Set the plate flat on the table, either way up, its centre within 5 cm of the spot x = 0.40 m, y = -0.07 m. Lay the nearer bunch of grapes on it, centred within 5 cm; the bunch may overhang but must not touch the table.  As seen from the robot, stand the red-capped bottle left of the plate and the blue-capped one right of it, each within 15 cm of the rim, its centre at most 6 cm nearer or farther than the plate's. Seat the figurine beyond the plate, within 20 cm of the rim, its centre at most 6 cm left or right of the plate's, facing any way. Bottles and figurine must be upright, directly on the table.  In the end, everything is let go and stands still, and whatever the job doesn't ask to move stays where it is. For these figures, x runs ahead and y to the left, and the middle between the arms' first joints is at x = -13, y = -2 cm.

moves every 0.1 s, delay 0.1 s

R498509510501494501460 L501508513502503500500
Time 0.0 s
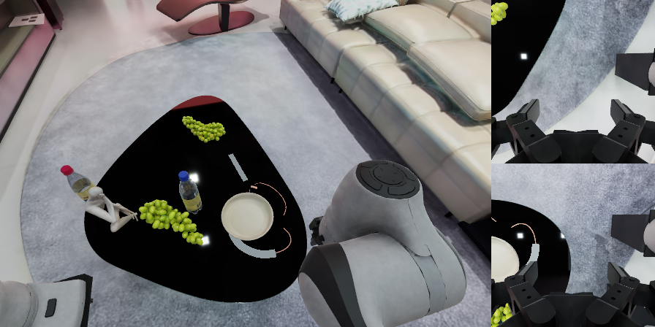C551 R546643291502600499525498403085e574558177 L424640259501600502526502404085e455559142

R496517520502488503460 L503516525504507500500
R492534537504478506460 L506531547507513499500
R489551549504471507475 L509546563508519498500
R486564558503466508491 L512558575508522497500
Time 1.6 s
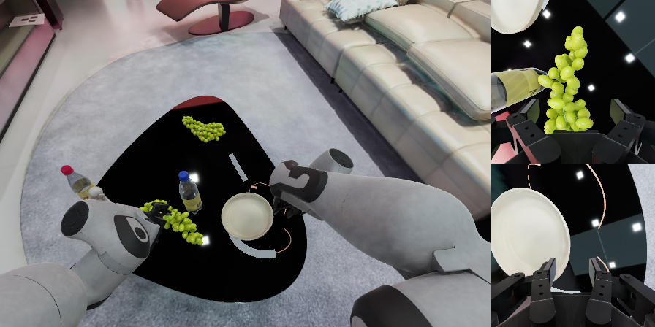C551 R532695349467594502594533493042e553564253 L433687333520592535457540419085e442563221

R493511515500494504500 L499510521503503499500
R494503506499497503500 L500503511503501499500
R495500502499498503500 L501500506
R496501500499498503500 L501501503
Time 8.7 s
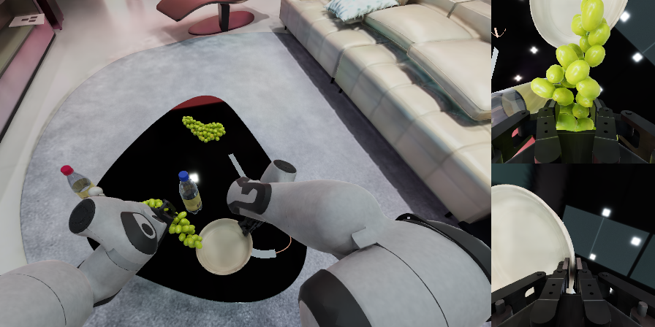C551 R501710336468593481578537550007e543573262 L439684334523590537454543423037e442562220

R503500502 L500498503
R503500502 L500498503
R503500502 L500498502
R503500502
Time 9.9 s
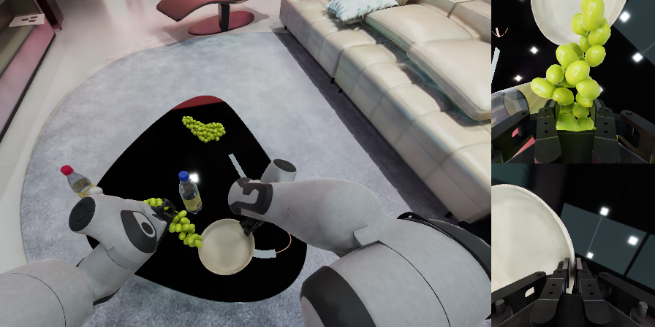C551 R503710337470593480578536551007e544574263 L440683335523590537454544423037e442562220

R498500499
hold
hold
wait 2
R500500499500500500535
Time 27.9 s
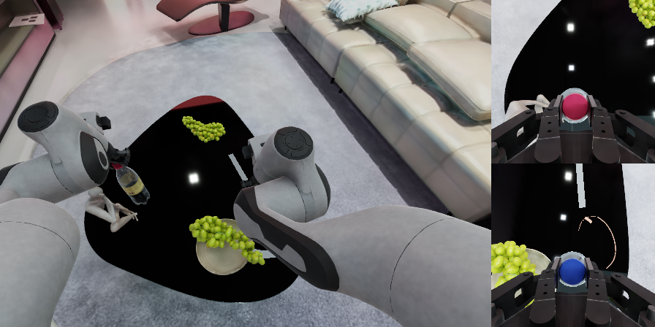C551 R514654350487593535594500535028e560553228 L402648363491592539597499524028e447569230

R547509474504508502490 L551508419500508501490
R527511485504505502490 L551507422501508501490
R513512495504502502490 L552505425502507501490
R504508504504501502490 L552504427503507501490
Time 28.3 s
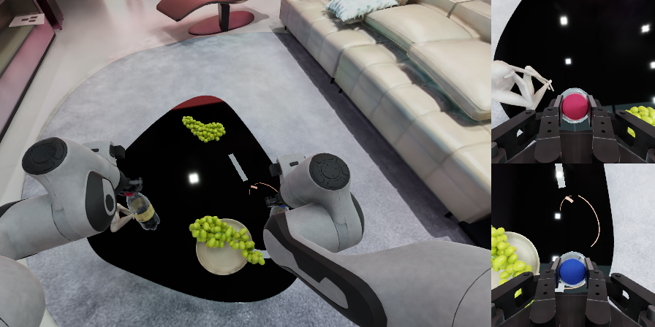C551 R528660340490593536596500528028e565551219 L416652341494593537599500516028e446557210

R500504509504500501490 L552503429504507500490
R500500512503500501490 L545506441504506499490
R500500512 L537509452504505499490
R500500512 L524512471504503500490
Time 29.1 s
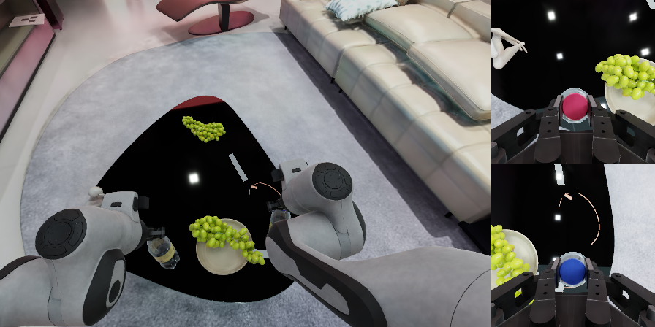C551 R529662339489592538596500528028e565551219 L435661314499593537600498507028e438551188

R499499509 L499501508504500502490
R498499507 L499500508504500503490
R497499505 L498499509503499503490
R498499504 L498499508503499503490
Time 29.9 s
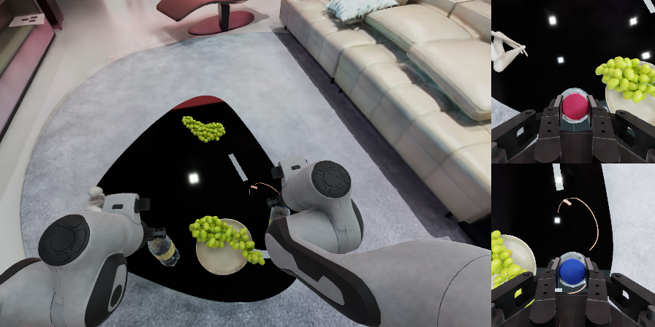C551 R529662342489591539596500528028e565551221 L435660315498592540600499507028e438551188

L499501502
hold
hold
hold
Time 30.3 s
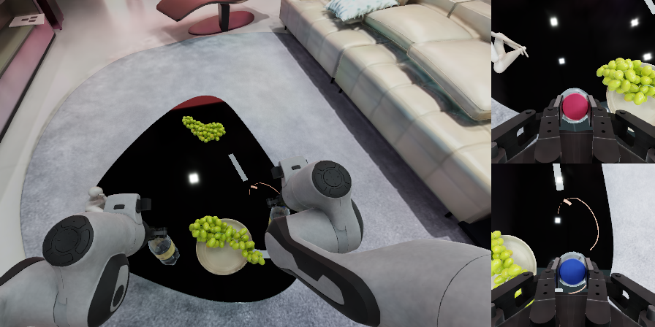C551 R529662342489591539596500528028e565551221 L435661316497591541600500507028e439551189

hold
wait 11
R500499499500500500534 L500500499499500500534
R500499499500500500534 L500500499499500500534
R500499499501500500534 L500500499499500500534
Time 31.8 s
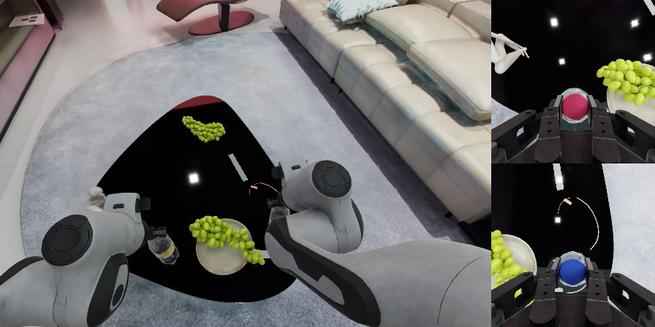C551 R529662342489592539596500528033e565551221 L435661316497591541600500508032e439551189

R500500499500500500524 L500500499499500500526
R501503499500500500511 L501502497499501500513
R501505498 L501503497
R501505498 L501503497
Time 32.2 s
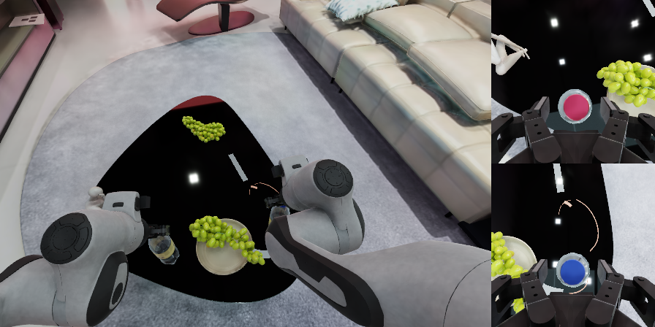C551 R529660342488591539596500528062e565551220 L435660316497591541600500508062e439551189

R501505498 L501503497
R501505499 L501502498
R500504500 L501502498
R500502501 L501502498
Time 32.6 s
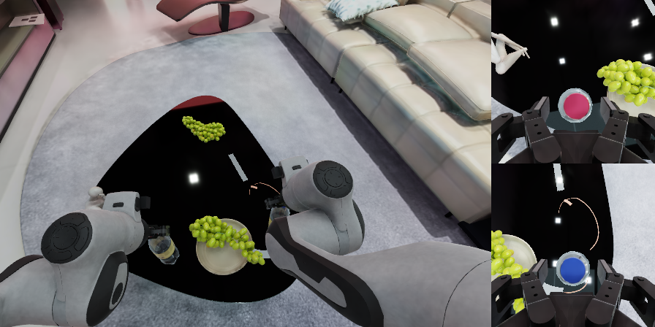C551 R529661341488591539596500528062e565551220 L435660316497591540600500507062e439551189

R500501502 L501502498
R500501502 L501501499
R501491498 L501488494
R502481493 L501475489
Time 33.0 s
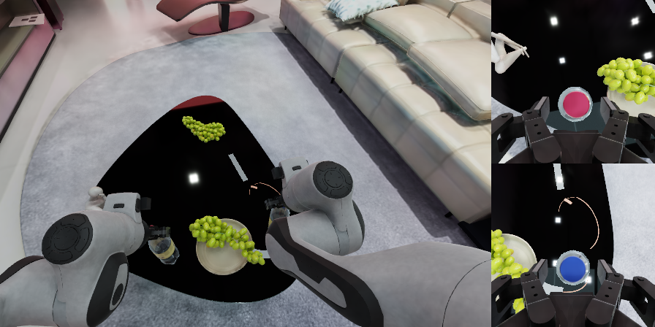C551 R529661341488592539596500528062e565551220 L435661316497592540600500507062e439551189

R504463488 L487461496502495500500
R505448483 L471450503504490500500
R506446483 L449458519505486501500
R506450486 L433472532505485501500
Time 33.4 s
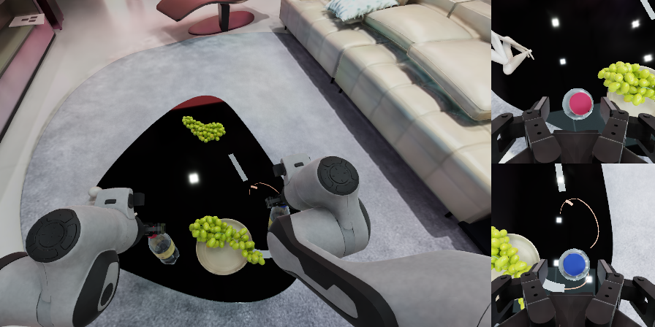C551 R529655339487591538596501528062e568551215 L431653316496591541599500510062e437551186

R506466491 L425489542504486502500
R506482496 L423501549503487502500
R506493499 L422509556502489503500
R506497500500501497500 L422511561502490503500
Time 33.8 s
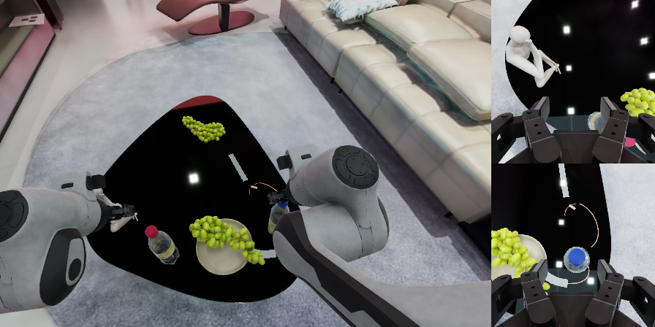C551 R529645336486591539596503529062e571551207 L411647324492589545597498523062e437552191

R505498501500501497500 L425511561502491504500
R505498501500501497500 L427510560503491504500
R505498501 L442508550502492503500
R503497501 L457506540502494502500
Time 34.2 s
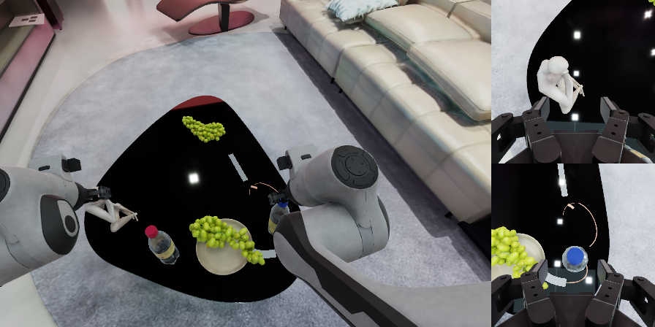C551 R530645336487591539596501529062e571551206 L389650338485588545595500531062e442557209

R501497501 L477503527501496500500
R500497501 L490499518
R500497500 L497496511
R500498500 L499495508
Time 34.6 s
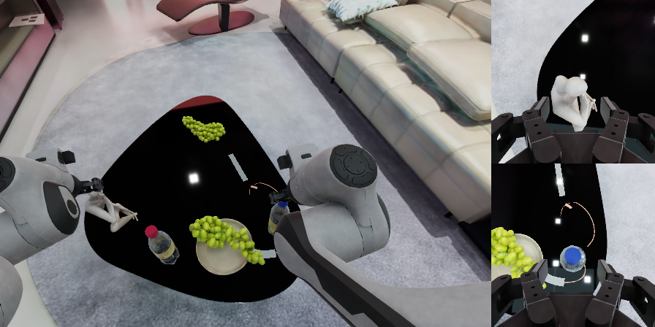C551 R530644336489591539596500528062e571551206 L381653344481587545594503535062e442562219

L499496506
L499497505
L498498504
L498499504
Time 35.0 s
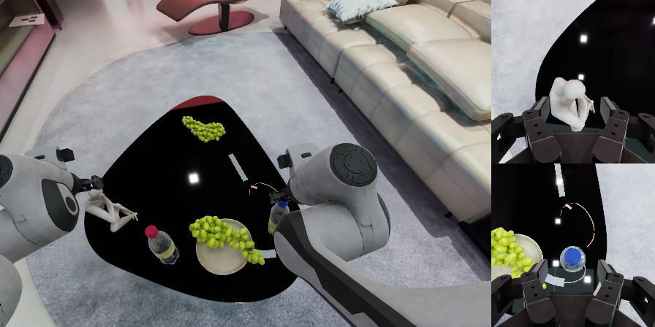C551 R530644336489591539596500528062e571551206 L381651345482587546594500535062e442562219

L499500503
L499501502
L500502501
hold
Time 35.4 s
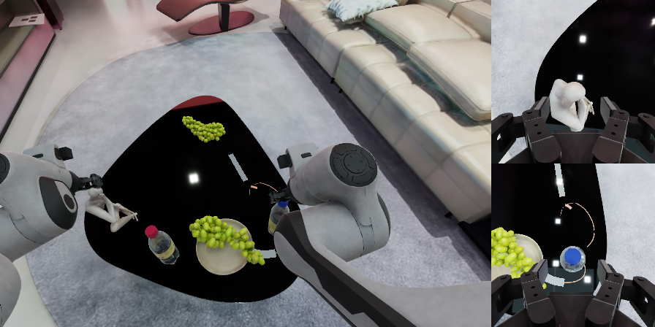C551 R530644336489591539596500528062e571551206 L381651346483587546594500535062e442562220

hold
hold
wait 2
L499510505501500501500
L497522511502499501500
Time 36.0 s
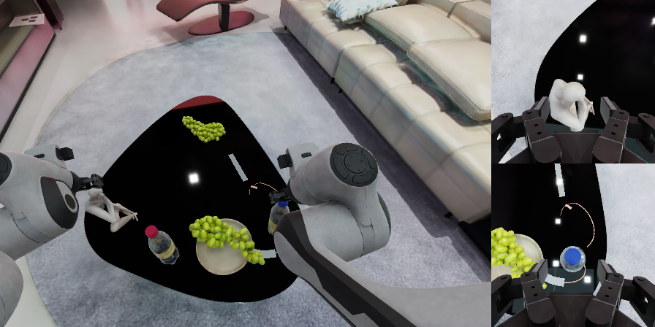C551 R530644336489591539596500528062e571551206 L381652346483587546594500535062e442563221

L495530515
L493535519
L492531518
L492525518
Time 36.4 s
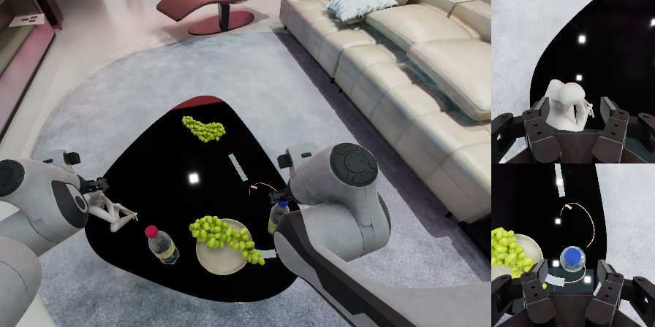C551 R530644336489591539596500528062e571551206 L380661349483587546593499536062e442566226

L493516515
L494509512
L496503508
L497499505
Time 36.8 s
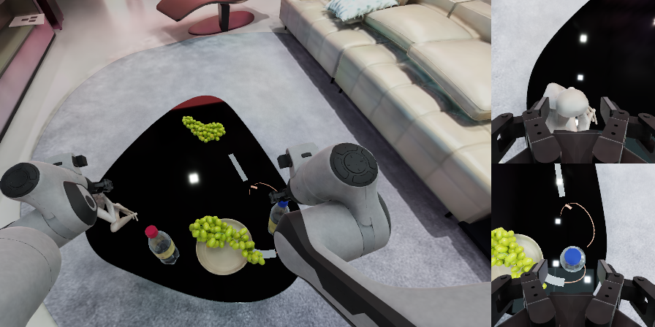C551 R530644336489591539596500528062e571551206 L379666352482587546593500536062e441570231

L498497503
L499497503
L499497502
L500498502
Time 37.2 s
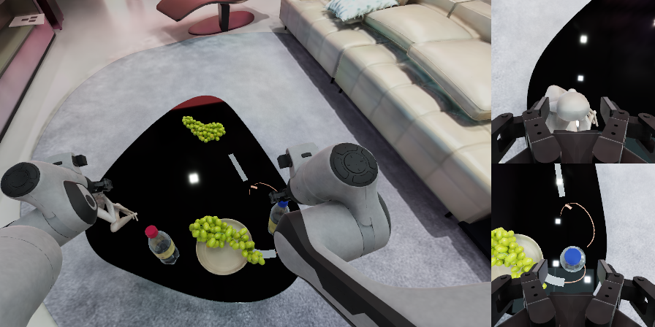C551 R530644336489591539596500528062e571551206 L378666353482587546593500536062e441571231

hold
hold
hold
hold
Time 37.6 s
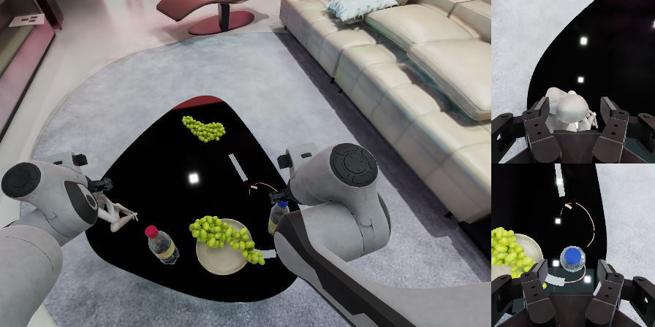C551 R530644336489591539596500528062e571551206 L378666354481586547593500536062e441571231

L500500499500500500460
L500500499500500500460
L500500499500500500460
L500500499500500500460
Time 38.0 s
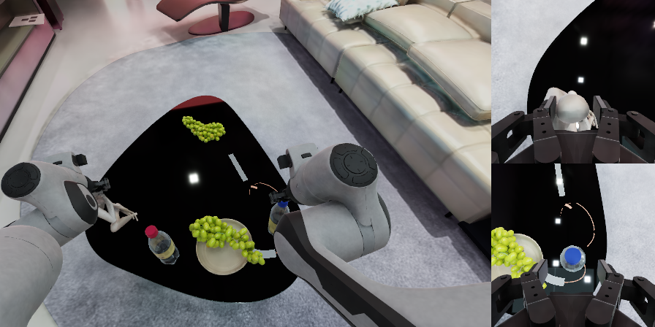C551 R530644336489591539596500528062e571551206 L378666354481586547593500536041e441571231

L501501499500500500464
L501501499500500500464
L501501499500500500464
hold
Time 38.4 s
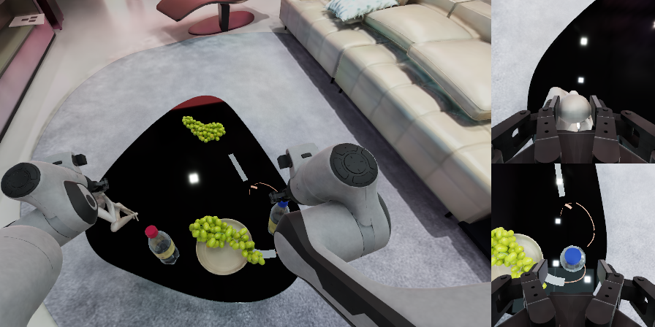C551 R530644336489591539596500528062e571551206 L378666354481586547593501536036e441570231

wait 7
L504488500
L508475501
L530473509500505499490
L551472516499508499490
L568476521499511499490
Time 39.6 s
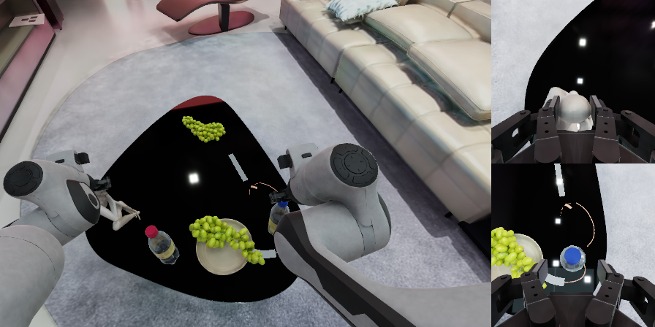C551 R530644336489591539596500528062e571551206 L382664355483586548594500534036e442570231

L576480524499512500490
L576484525499512501490
L573487525498511501490
L570487526498510502490
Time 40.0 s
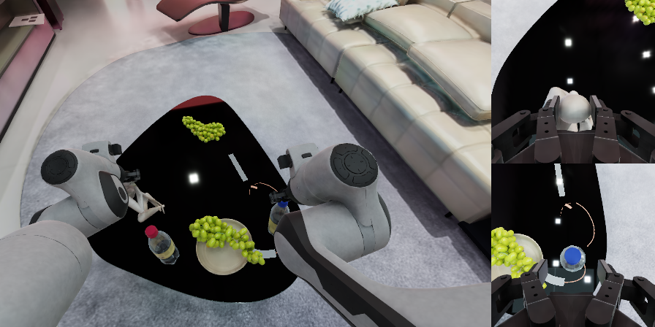C551 R530644336489591539596500528062e571551206 L406662362491586550598498521036e447569230

L567488527498510502490
L566489529499510502490
L566491532499510503490
L566493533499510503490
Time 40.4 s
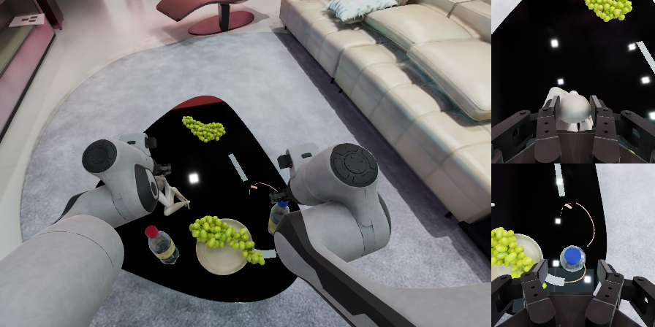C551 R530644336489591539596500528062e571551206 L430661369498586551600497508036e453570231

L566493534499510503490
L566493535499510503490
L566492535499510504490
L554498532499508504490
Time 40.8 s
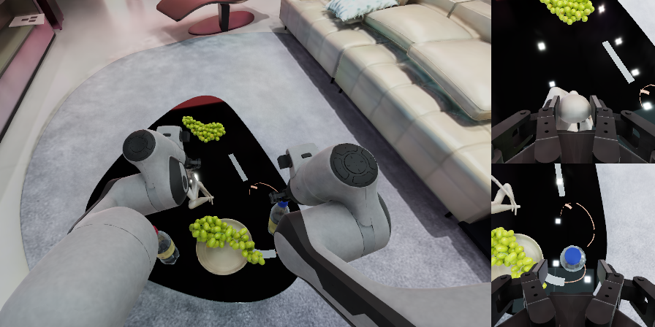C551 R530644336488591539596500528062e571551206 L453661376505586551600497495036e458574234

L542504528500506504490
L522509521500503504490
L507512516500500504490
L498508512500499504490
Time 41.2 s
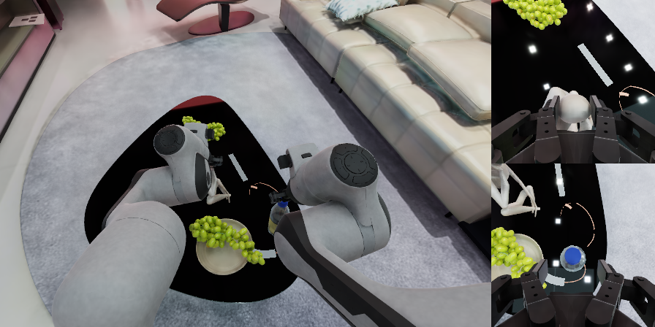C551 R530644336488591539596500528062e571551206 L468665381509586550599497487036e461580238

L495502511501499503490
L494502508500498503490
L494502507500498503490
L494502507500498503490
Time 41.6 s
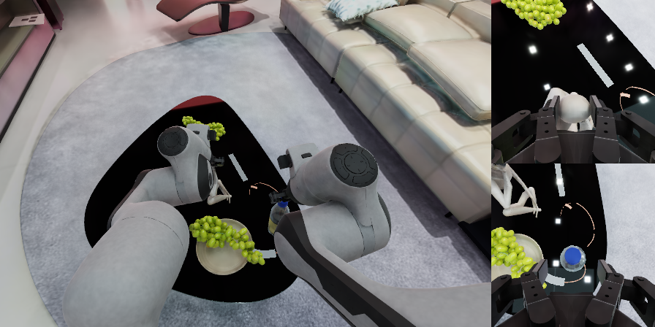C551 R530644336488591539596500528062e571551206 L468666382509586550599498487036e462581240

L494502507500498503490
L494502507500498503490
L494502507500498503490
L494502507500499503490
L495502506
L497502504
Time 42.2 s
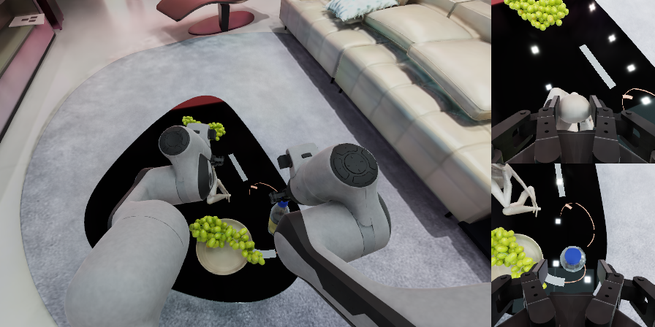C551 R530644336488591539596500528062e571551206 L468666383507586551599499488036e462582240

L498502502
hold
hold
L500502499
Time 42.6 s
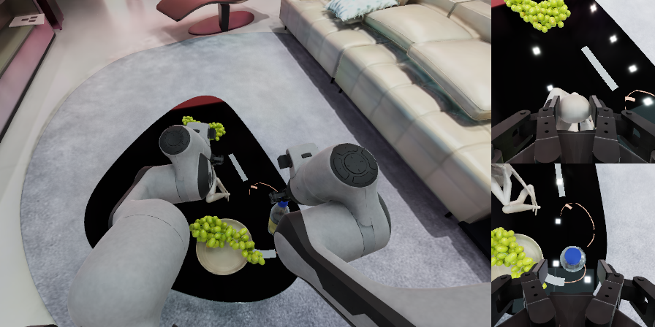C551 R530644336488591539596500528062e571551206 L467666385506586551599500489036e462583241

L500502498
L500501498498500501526
L500501498498500501526
L500502498498500500526
L500500499499500500519
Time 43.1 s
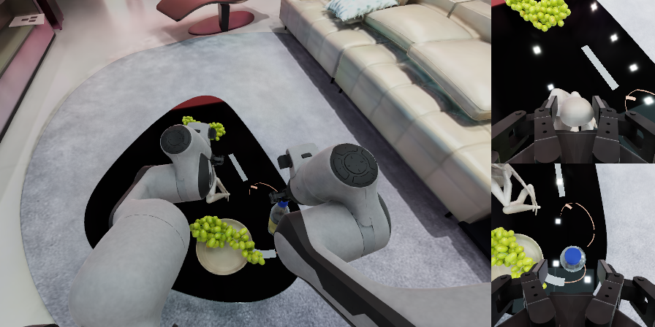C551 R530644336488591539596500528062e571551206 L467667384506586550599500489049e462583241

L500495500500500500506
L500492501
L501492500
L501494499
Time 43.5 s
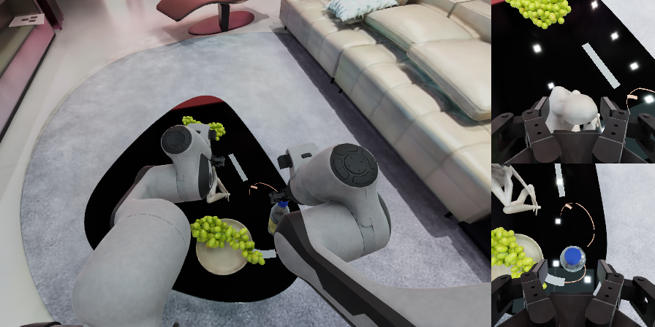C551 R530644336488591539596500528062e571551206 L467668385505587550599501489062e462584242

L501497498
L501498497
L501499496
L501499497
L500486489
L499474481
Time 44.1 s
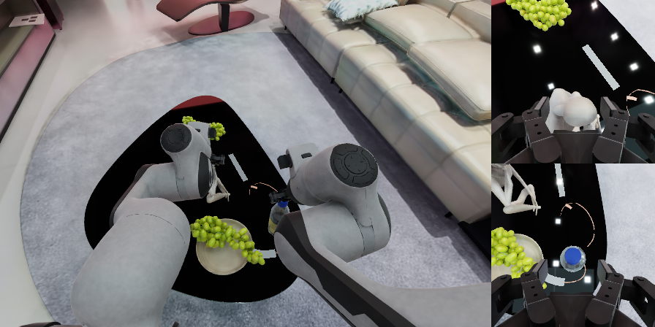C551 R530644336488591539596500528062e571551206 L467667385505586550599500489062e462583241

L482460471500498500500
L465451461500495500500
L444456458499492499500
L431465458498491499500
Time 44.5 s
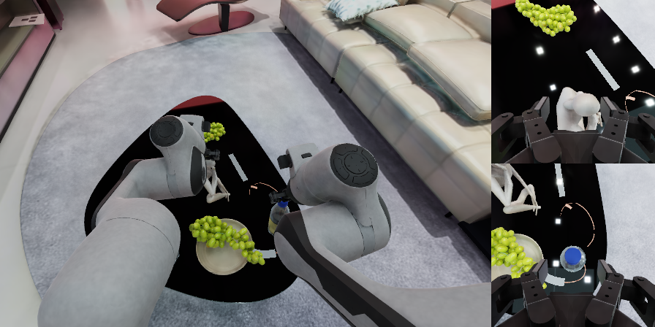C551 R530644336488591539596500528062e571551206 L461655381504586551600501492062e460577236

L440479465498492499500
L454490473499494500500
L478499483
L494504490
